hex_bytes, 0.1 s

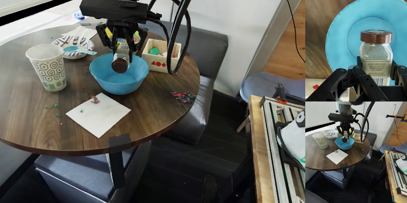R -62 278 498, 2 100 3, -99 2 12, 42. Camera 372, 6 67 74, 100 -9 0

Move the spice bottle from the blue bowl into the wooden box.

76C79C7B87F57FA80DF8E
